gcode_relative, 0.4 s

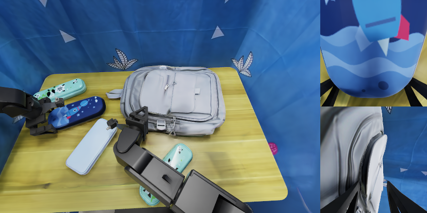R 470 87 72, 92 -29 -26, 25 -6 97, 43. L 458 476 15, 4 -7 -100, -91 -42 0, 99. Base. Camera 217 24 558, 50 1 -87, 1 -100 -1

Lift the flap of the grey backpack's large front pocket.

T1 G91 G1 X2.0 Y1.2 Z-0.2 A0.0 B0.1 C0.5 S43.5
T2 G91 G1 X0.0 Y0.0 Z0.0 A0.0 B0.0 C0.0 S100.0
